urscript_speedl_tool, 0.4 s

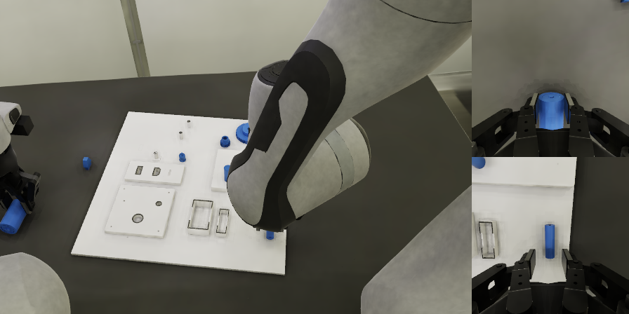R 60 653 439, 0 100 0, 100 0 -6, 34. L -414 668 492, 0 100 -2, 100 0 -10, 31. Camera 702, 0 74 67, 100 0 0

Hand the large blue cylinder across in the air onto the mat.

speedl(in_tool([-0.001, 0.001, 0.001, 0.00, 0.00, 0.00]), a=5) # right
rq_move(152) # right
speedl(in_tool([0.001, 0.000, 0.001, 0.00, 0.00, 0.00]), a=5) # left
rq_move(255) # left
